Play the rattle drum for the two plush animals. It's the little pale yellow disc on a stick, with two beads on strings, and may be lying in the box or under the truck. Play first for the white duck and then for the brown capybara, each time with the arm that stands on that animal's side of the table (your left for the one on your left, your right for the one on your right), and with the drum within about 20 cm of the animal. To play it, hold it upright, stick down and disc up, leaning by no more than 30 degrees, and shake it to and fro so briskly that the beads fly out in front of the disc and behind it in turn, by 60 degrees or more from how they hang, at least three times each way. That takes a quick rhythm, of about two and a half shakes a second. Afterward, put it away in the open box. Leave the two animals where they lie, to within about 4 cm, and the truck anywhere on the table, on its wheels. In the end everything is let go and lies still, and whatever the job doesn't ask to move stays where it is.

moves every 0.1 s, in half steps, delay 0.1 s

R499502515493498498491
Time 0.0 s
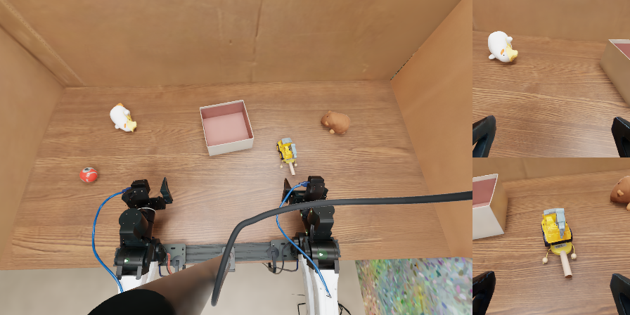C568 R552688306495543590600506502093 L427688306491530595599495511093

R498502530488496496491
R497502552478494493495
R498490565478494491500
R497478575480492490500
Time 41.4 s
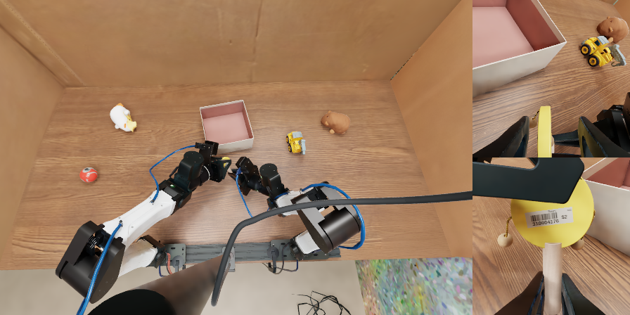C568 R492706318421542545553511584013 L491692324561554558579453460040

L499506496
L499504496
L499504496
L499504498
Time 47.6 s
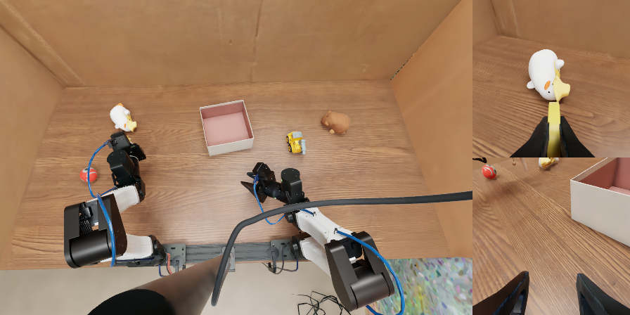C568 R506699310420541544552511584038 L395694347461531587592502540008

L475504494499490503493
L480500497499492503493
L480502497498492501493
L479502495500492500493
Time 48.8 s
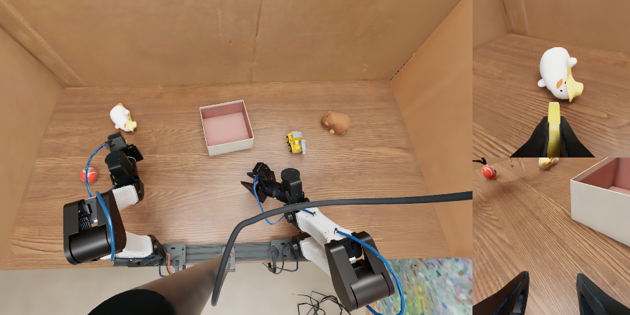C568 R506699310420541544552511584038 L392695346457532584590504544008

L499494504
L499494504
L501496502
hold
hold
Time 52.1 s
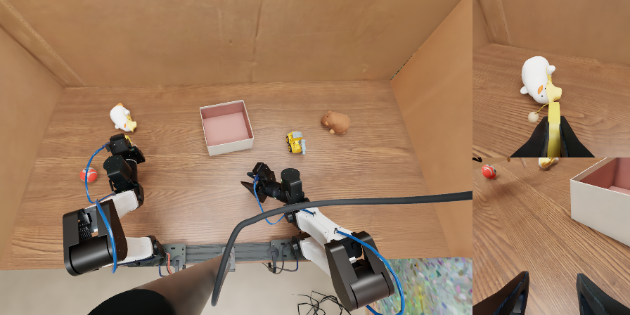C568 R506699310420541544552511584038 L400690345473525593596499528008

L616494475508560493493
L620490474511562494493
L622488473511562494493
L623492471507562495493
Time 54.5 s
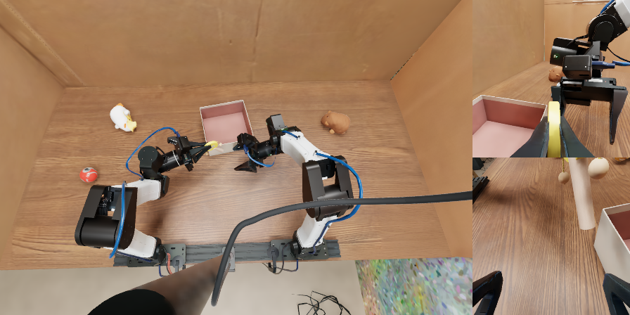C568 R496694328414549487489507599081 L479674331593499538538498407008

R479478512517482511500 L536504483501518502493
R475482513512484510500 L537504485503516501493
R476482511508486510500 L533506484501516502493
R475482507508486510500 L531508485501514502493
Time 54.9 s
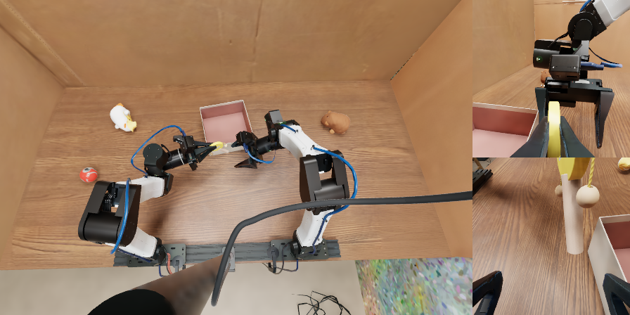C568 R496694330414549484484503599081 L483674330594499533533499406008

R472482506508486510500 L531504485503514501493
R472484506506488511500 L531506485501514502493
R474484505505488509500 L527506486501512502493
R477484502503492509500 L521506486501510502493
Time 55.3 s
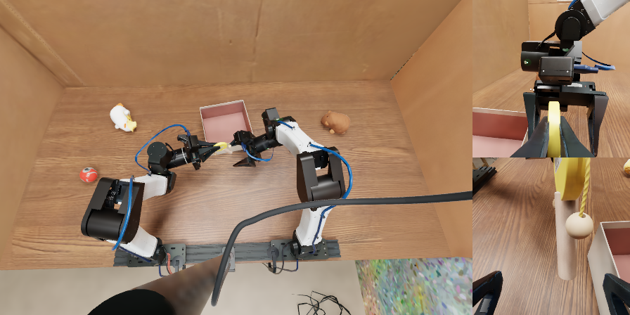C568 R494694331415549481479502598081 L486674330595498530530499405008

R480482503503494509500 L517508488501508502493
R484482502503496509500 L512510487501508502493
R484482502501496508500 L512508487501508502493
R484482502501496508500 L512508487501508502493
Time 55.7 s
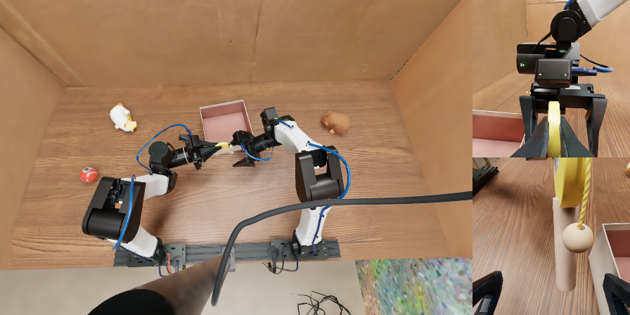C568 R493694331415549480477501597081 L487674330596498529529499404008

R486484503503496508500 L512506487501508502493
R492492501500498506500 L509506488501506502493
R496496499 L506504492
L502504495
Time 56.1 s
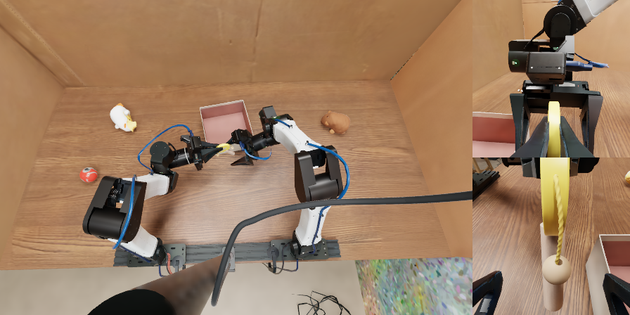C568 R492692331414546479476499597081 L488675329596499527527500404008

hold
hold
hold
hold
R500500500500500500460
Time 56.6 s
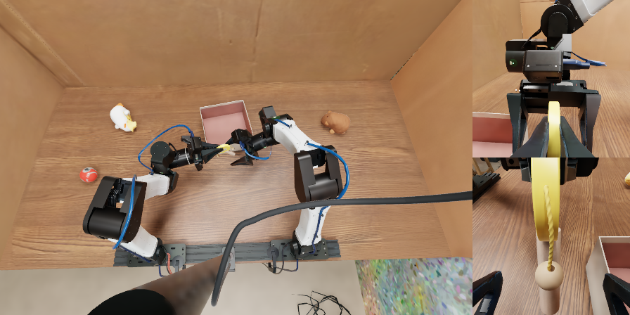C568 R491692331414546479476499597081 L488675329597499526526500403008

R500502500500500500460
R500502500500500500460
R500500500500500500460
R500500500499500498470
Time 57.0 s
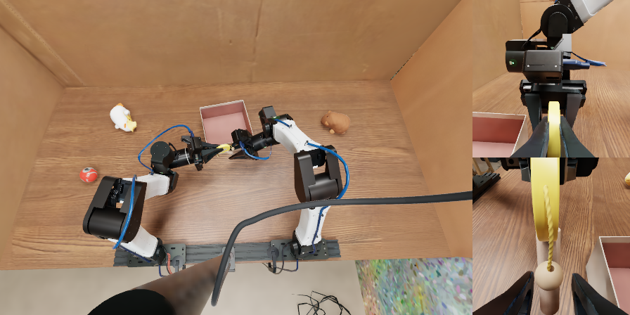C568 R491692331414546479476499597012 L488675329596499527527500404008

R500500500500500500489
R501500502500500500489
R501500502499500498489
L499500498499502498540
L501500497499502498540
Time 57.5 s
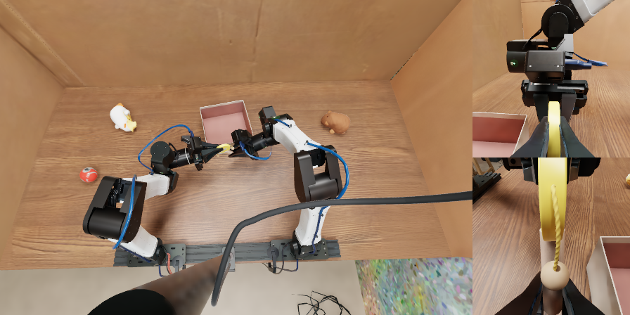C568 R491692331414546479475499597012 L488675329596499526526500404022

L500502500498500501526
hold
hold
hold
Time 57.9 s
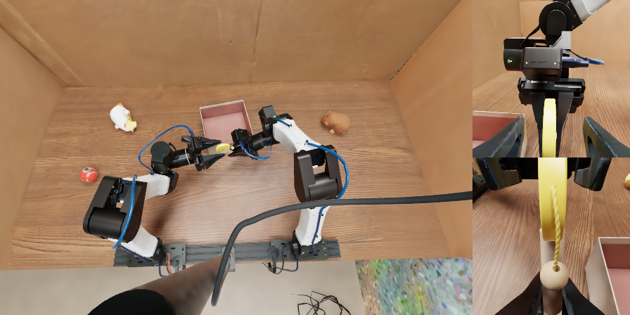C568 R491692331414546479475498597012 L488675328597499526526499403047

hold
R518502502500510500490 L480498497
R532500506503518501490 L461498491
R554498504501530502490 L441500483
R575486507503542503490 L426496478
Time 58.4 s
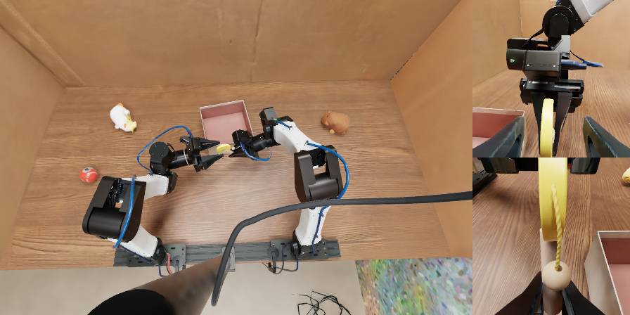C568 R494695332412546484481498598012 L484676328596500527527498404047

R582476511504550505490 L432494476500490500500
R580480505499552504490 L441498477495478504500
R580488503494552506490 L453498483491466505500
R582494503491552505490 L457496492497456510500
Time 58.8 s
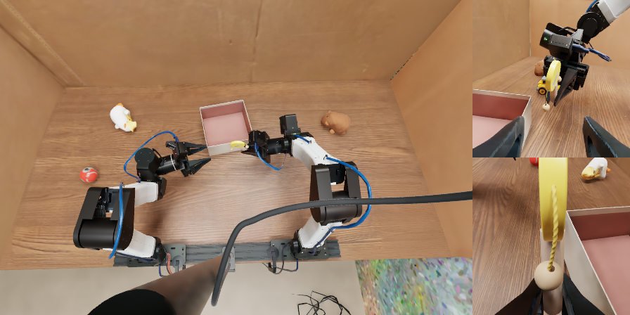C568 R507692336410542512507488599012 L475677323594503533534492406047

R584496504492552507490 L456500503498448511500
R585494506494552506490 L451502511498442513500
R585494506494552506490 L445506513498440513500
R586494508496552508490 L441508513497440514500
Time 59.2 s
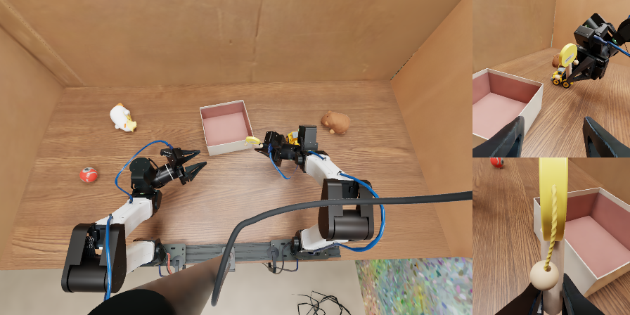C568 R520691338415539536533487593012 L470678321584511554555490417047

R587496507496554508490 L433510509495440515500
R589498506496554508490 L428510507495440515500
R590498508496554508490 L420512503495440517500
R591498510499554509490 L413516501493440517500
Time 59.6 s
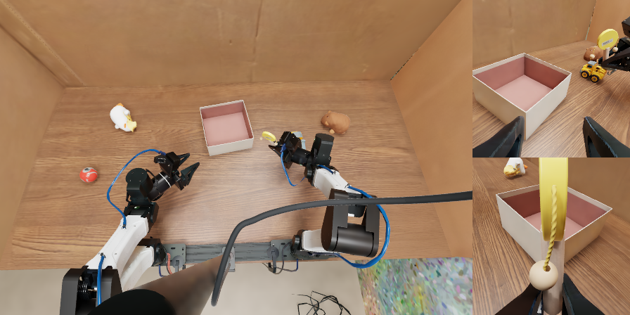C568 R533690341426534558557485581012 L462680320566520573575489435047

R591500510499556509490 L408516497493442515500
R592502507497556510490 L399516498493442515500
R592504507499556509490 L401518495493442515500
R593502509501556508490 L402520493491442516500
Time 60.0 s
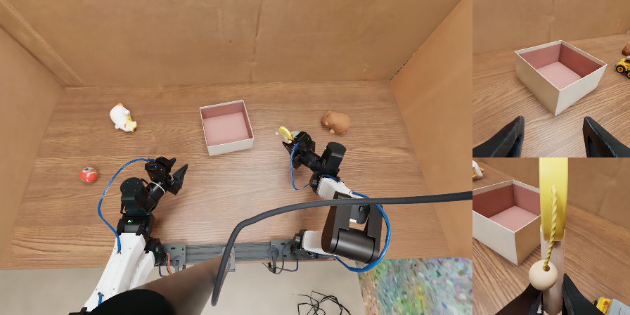C568 R547689344443530577577485563012 L450682318543529585590491458047

R592506507499558509490 L405520489491442516500
R594512507499558509490 L405518489491440516500
R594518507499560509490 L405518489488440515500
R596526506497560510490 L404516488488440515500
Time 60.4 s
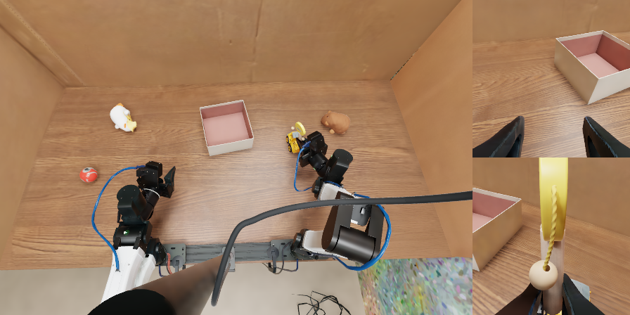C568 R559688347464524590590485540012 L438685316517538591598497483047

R594530502495562510490 L427504492495454510500
R596530502497562510490 L451490499502470506500
R596530502499564509490 L471488502503482503500
R596534500500564511490 L481490500503488501500
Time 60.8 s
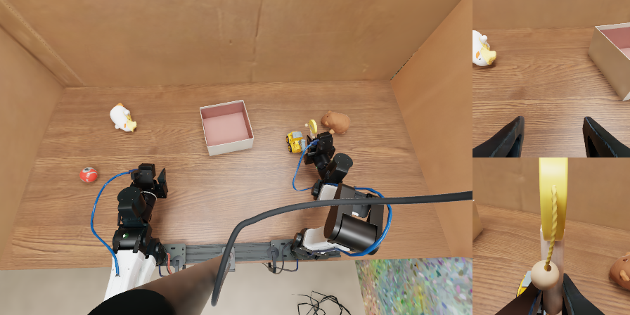C568 R570690350487522597598488516012 L431687315501541591600501498047

R595536498500564511490 L485490501503492501500
R593536494501564510490 L487490500503492501500
R590534495503562508490 L492490501
R579530495502556506490 L494490500
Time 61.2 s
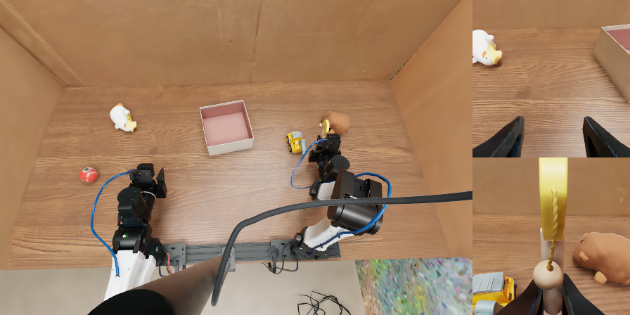C568 R583696352514521597599493488012 L429687315498541591600502502047

R567520497504548505490 L496490501
R560504502507542502490 L499490503
R551498501509534501490 L501490502
R544498499506530500490 L501492502
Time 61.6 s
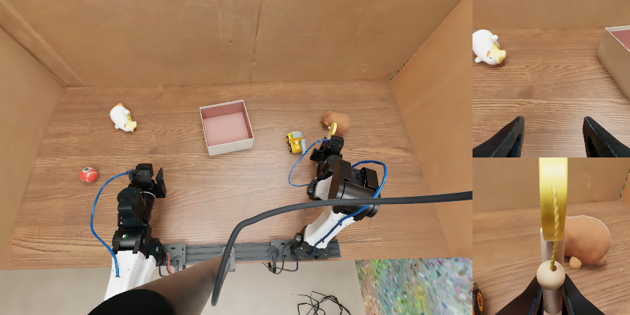C568 R590701353530522593595495470012 L429687315497540591600502503047

R537498497506526500490 L501496502
R533496499506522500490
R531496497506520500490
R529494498506520500490
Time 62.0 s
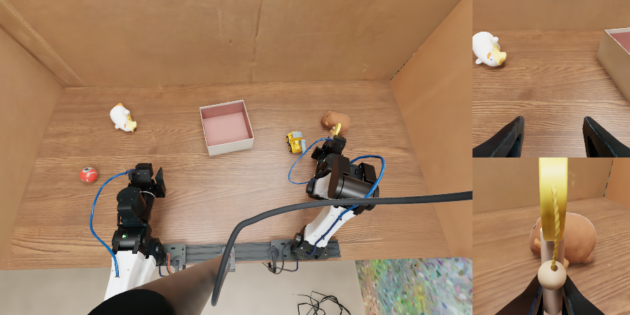C568 R594703353538522590592496462012 L429686315497540592600502503047

R526492497506518498490
R520490497506514498490
R517488494506512498490
R513488495506510498490
